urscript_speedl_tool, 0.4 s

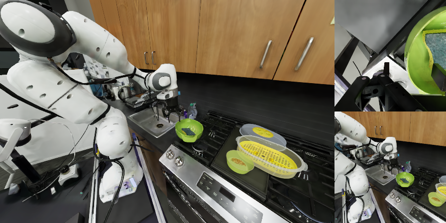R 31 388 590, 9 99 -10, 99 -10 -5, 65. Camera 753, -2 47 88, 100 4 0

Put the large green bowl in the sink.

speedl(in_tool([0.000, 0.004, 0.111, -0.01, 0.01, -0.02]), a=5)
rq_move(128)
